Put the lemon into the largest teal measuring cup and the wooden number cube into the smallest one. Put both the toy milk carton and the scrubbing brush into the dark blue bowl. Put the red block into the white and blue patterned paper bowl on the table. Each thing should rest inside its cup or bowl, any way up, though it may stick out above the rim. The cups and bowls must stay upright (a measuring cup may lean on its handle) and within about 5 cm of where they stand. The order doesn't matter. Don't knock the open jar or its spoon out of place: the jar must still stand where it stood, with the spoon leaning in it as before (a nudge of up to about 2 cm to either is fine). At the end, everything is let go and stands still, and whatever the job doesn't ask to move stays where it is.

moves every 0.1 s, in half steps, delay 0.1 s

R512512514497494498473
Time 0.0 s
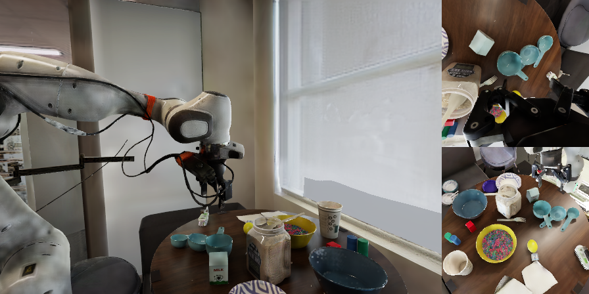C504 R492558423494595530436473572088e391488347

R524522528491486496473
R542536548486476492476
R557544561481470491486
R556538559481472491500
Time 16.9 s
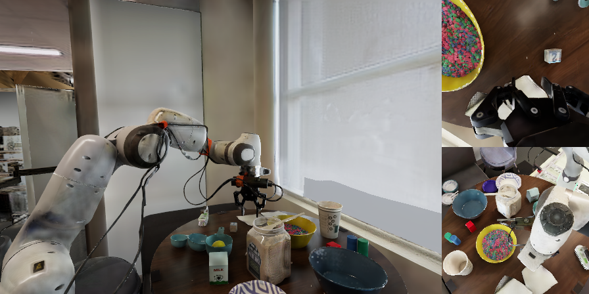C504 R530591476499600499405500531059e443506395

hold
R476496492501494498500
R452492485501490498500
R424490475501484498500
R403486466501480498500
R400492464504478498500
R404498462504480498500
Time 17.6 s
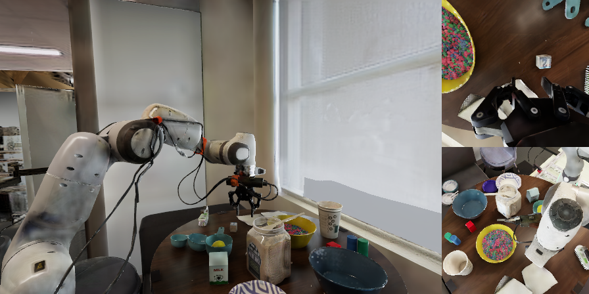C504 R521590474499600498403499526059e438502392

R428518467504484498500
R450536473504488498500
R470544480504490498500
R482548487502492497500
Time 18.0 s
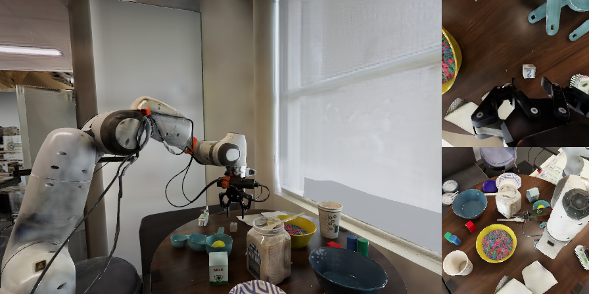C504 R514592471499600498403499522059e433498388

R486540492502492497500
R489534495504494498500
R491528499504494498500
R493524500504494498500
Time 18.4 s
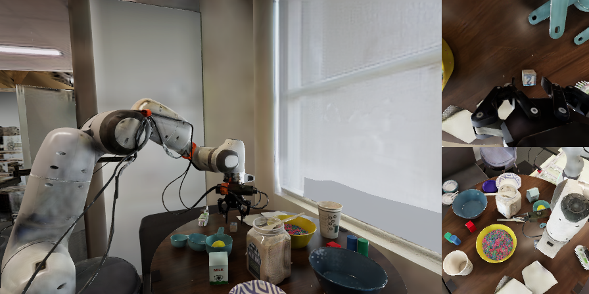C504 R513597470499600498402499522059e433498388

R494518501504494498500
R496514502504494498500
R496510502504494498500
R496510502504494498500
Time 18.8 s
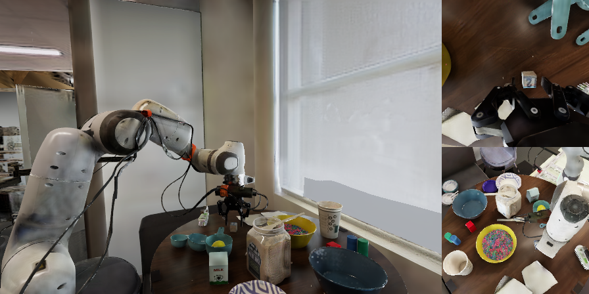C504 R512598470499600498402499522059e433498388

R496510502504494498460
R496510502504494498460
R494508501504496498460
R494504501503496500460
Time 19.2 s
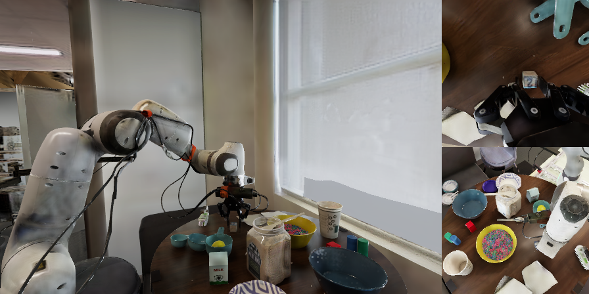C504 R513600470500600499402500520036e433498388

R494498498503498500465
R494494498502500501473
R495496496500500500473
R497496498500500500473
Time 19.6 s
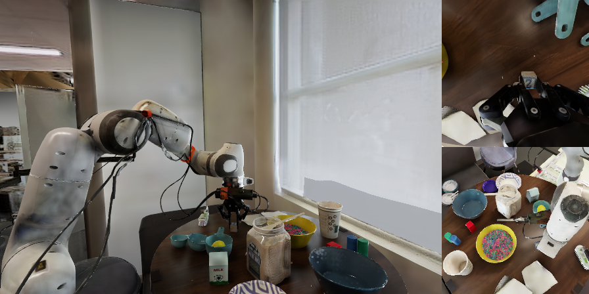C504 R512600470500600500402500519028e433497388

R498496499
hold
hold
hold
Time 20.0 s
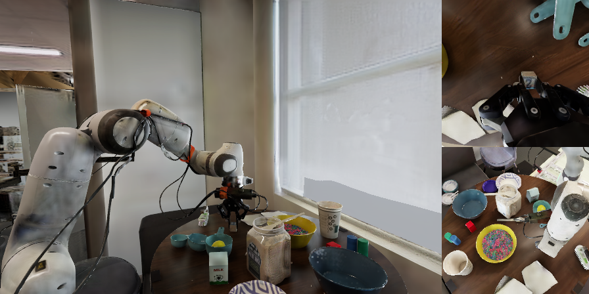C504 R512600470500600500402500519028e432497387

R500480500
R498458499
R469440488499512502490
R440426476499524502490
R416436469498532503490
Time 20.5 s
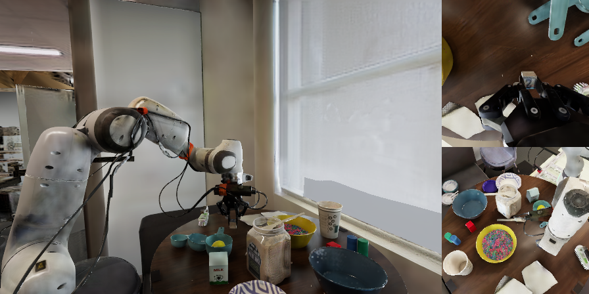C504 R510594469501600501402501522028e429495385

R398450463498536503490
R397466462498536503490
R395478458499538504490
R395484453499540504490
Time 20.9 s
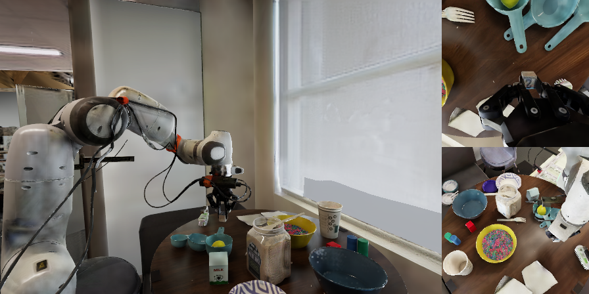C504 R498587465501600500407501537028e421490377

R401486455500538503490
R401486455500540503490
R401486455500540503490
R405486458503538502490
